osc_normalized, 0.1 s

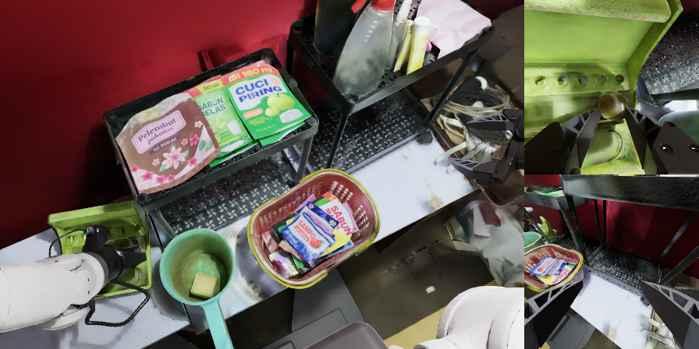R 260 -507 235, 70 42 -58, 52 -86 0, 89. L 404 181 37, 35 -28 -89, -33 -93 16, 43. Camera 102 -2 907, 36 -17 -92, -42 -91 0

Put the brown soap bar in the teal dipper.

[0.000, 0.000, 0.000, 0.000, 0.000, 0.000, -0.99, -0.007, -0.002, 0.118, 0.000, 0.002, -0.005, 1.00]
